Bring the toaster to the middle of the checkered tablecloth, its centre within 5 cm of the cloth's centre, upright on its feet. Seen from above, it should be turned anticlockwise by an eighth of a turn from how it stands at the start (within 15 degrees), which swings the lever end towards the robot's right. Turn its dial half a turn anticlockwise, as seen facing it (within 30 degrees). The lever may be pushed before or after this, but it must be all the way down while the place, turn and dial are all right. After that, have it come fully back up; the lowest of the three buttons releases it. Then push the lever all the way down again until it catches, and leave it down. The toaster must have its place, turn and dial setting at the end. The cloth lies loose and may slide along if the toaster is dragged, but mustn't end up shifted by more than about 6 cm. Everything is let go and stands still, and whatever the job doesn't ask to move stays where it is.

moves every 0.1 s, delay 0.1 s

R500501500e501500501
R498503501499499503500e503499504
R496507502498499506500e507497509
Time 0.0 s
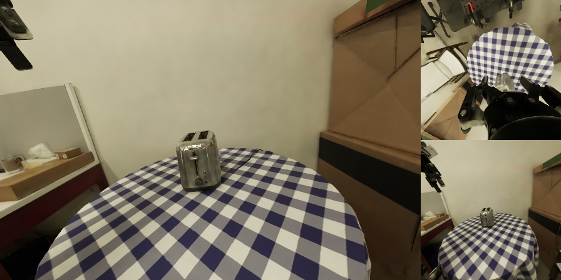C515 R432473322530595505421522557088e393373207

R494512504496498511500e511495515
R492516507495497516500e517494523
R491519510494496520500e523493531
R490521514493495523500e528492538
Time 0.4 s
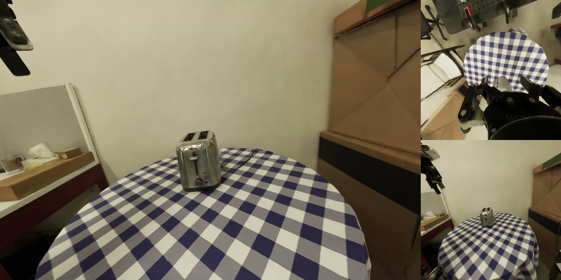C515 R430477322521598503418516555088e395372210

R488524518493495526500e532493545
R487526521493495529500e535495552
R487528523495494531500e537497557
R489529527497494532500e539501561
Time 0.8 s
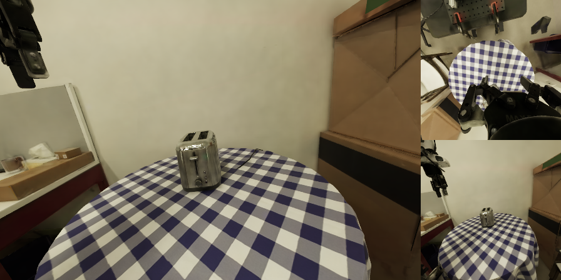C515 R427484325497600498414498551088e402370220

R492531530499495533500e540505564
R496532533501496533500e540510567
R501534537504497532500e539515570
R507537540507498530500e538521571
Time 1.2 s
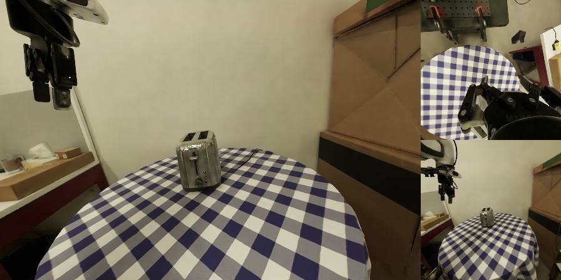C515 R424493331465594498417470548088e412371235

R514540543510500528500e537526572
R521543544513501525500e535532571
R530546544516503521500e533537569
R538549544518504517500e531541567
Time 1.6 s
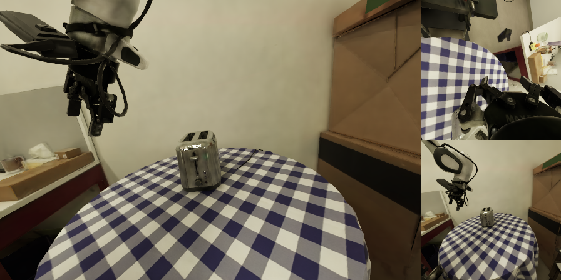C515 R428505341441580509430444545088e422377253

R544551542519505512500e527545564
R550553540520505508500e524549560
R555555537521505503500e521551557
R560555533521505498500e518553552
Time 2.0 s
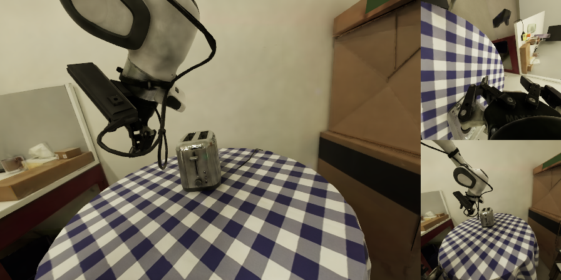C515 R440520351433569528441428537088e430388269

R563555529521505494500e515554548
R564553524520504491500e513554543
R563550520519503488500e510553539
R562546517517501486500e508551534
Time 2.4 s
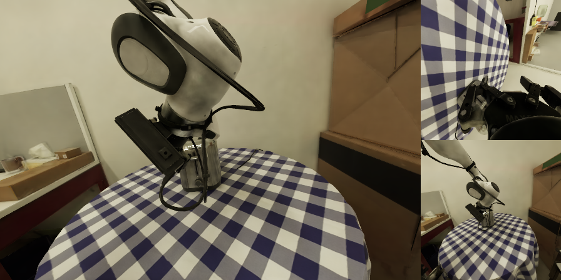C515 R458536357440565547440425526088e435402281

R559541514516500485500e506549530
R555536512514499485500e504546526
R549531510513499485500e502542522
R543526509511498486500e501537519
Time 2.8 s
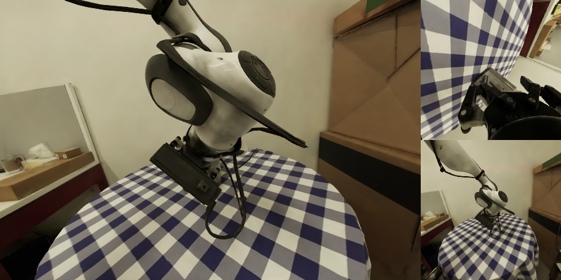C515 R475548359451564559430431517088e437414289

R536521508509498488500e500532515
R528515507507498490500e499526512
R520510507505498493500e498519509
R512505506503498495500e498513506
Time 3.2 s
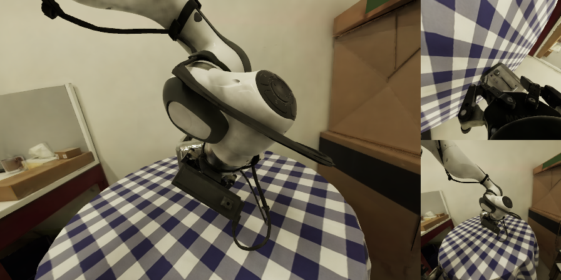C515 R485555359458565564423438512088e438421292

R507501506502498497500
R505499506502498498500
R504498505
R504499504
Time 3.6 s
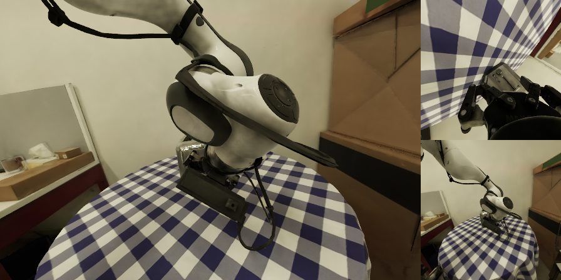C515 R486556360459565564421439511088e438423293

R504499504
R503500503
R502500502
hold
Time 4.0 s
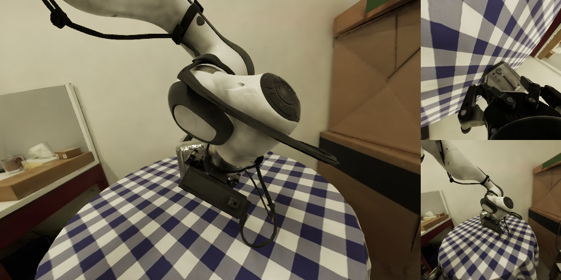C515 R487555360459565564420440510088e438424293

hold
hold
hold
hold
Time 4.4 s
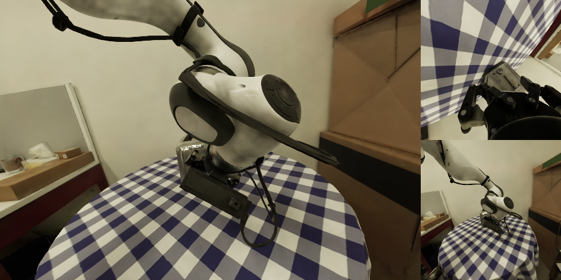C515 R487556361459565564420440509088e437425294

R497504505500501500489
R494509510500501500489
R490517518500501499475
R486524524500500499483
R489522519499500499485
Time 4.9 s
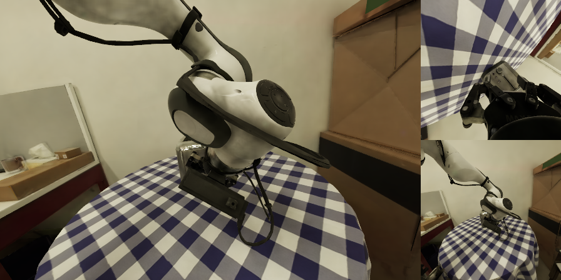C515 R486557363459564565421440509070e436426295

R491523519498501498486
R494522517498502498490
R496518516499502498493
R496517515
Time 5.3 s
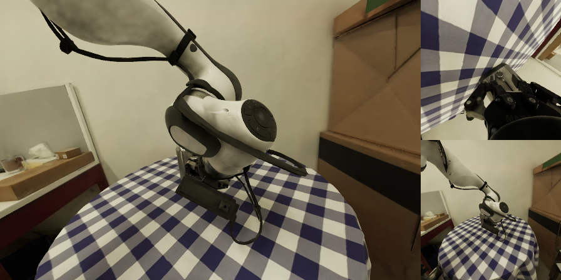C515 R481563368458564565420440507050e435431297

R498515514499502499500
R498514513498502499500
R499512511498503499500
R500510510498503499500
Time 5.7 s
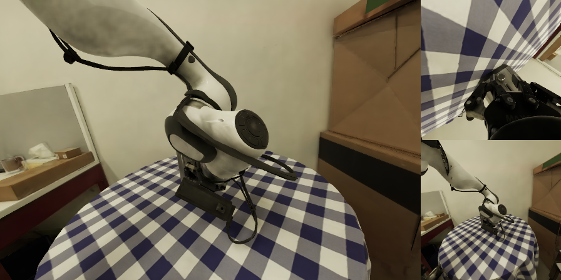C515 R480566372458564565420441507050e434434298

R499509509498503500500
R499509509498503500500
R499510509498503500500
R500508508498503500500
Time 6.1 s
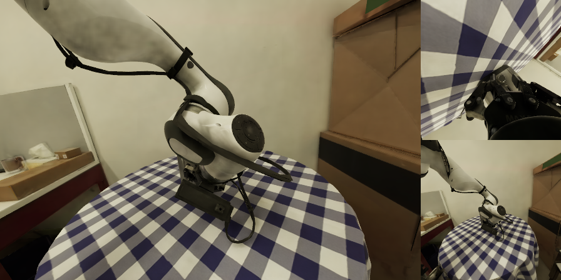C515 R479568374458564565419441506050e434436298

R501506506498503500500
R502504504498504500500
R503503503498504500500
R503503503498504500500
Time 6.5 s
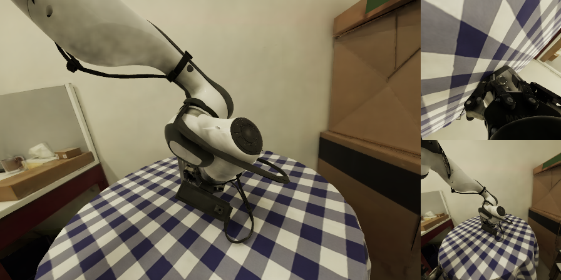C515 R478569375458564565419441506050e434437299

R502503503498503500500
R501502503498503500500
R501500502
hold
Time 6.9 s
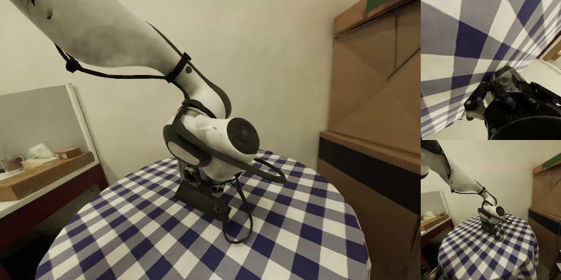C515 R478570375460565565419442509050e434438299

R501498500
R501498499
R501497499
R500497499
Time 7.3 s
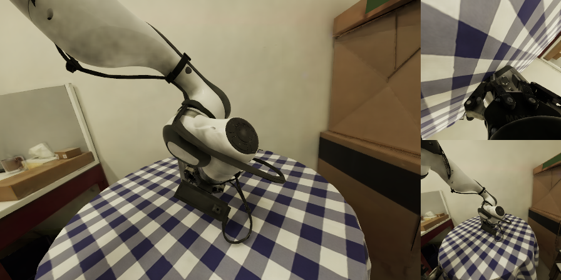C515 R479570375461566565419442510050e434438299

R499497500
R498498500
R498498500
R499498499
R499499498
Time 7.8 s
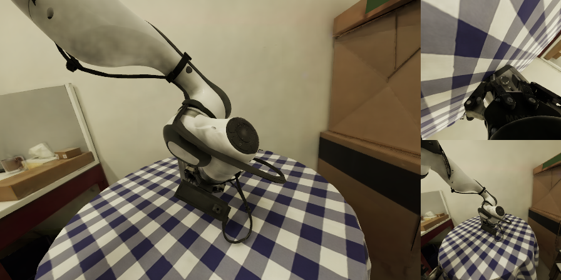C515 R479570376461565565420441510050e434437299

R499499498
R499500498
R499500497
R499500497
R499500497
R499500498
hold
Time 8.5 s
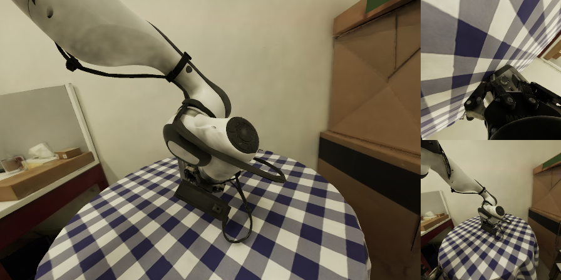C515 R479570376461565565420441510050e434437299

hold
hold
R500500500500500500460
R500500500500500500460
R500500500500500500460
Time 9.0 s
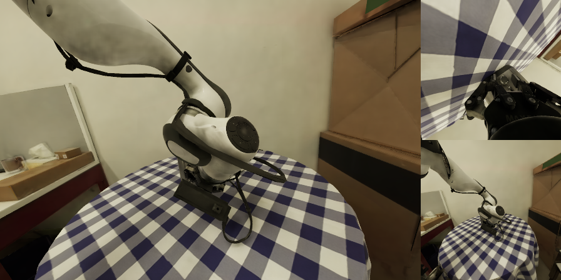C515 R479570375461565565420441510042e434437299

R500500500500500500463
R500501500500500500474
R501501500500500500476
R501501500500500500476
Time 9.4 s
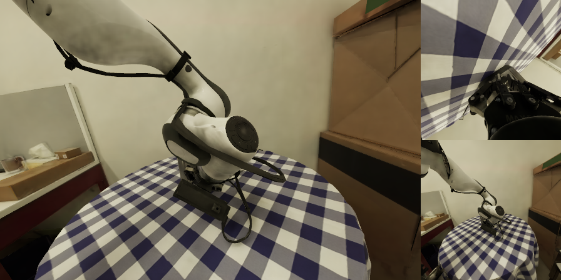C515 R478570375460565565420441510025e434437299

R501501500500500500476
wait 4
R502501500500500498490
R502501500500499496490
R502501500500499491490
R502501500500498487490
R503502500499498482490
R503502500500498479490
R503502500500499477490
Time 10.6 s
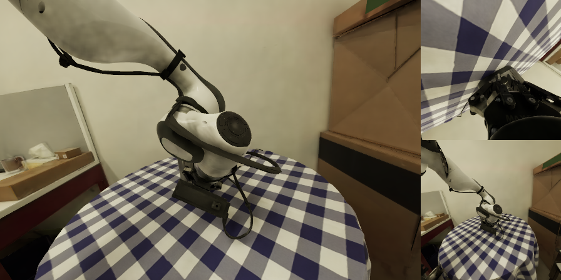C515 R479570375466569563414450509025e431435299

R503502500500499476490
R503502500499499476490
R503501500499498476490
R503501500499498477490
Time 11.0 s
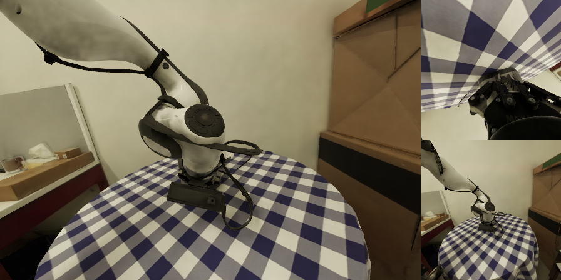C515 R479570375480575563405470506025e424432300

R504501500499499477490
R504501500499499477490
R504501500499499477490
R504501500499499477490
